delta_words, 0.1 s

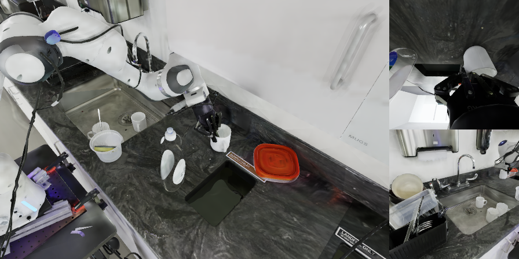R 85 701 650, 40 83 -40, 71 0 71, 8. Camera 924, 1 71 70, 100 -1 0

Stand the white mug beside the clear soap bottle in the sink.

R left 10 up 27 away 5 ccw 1 close 8
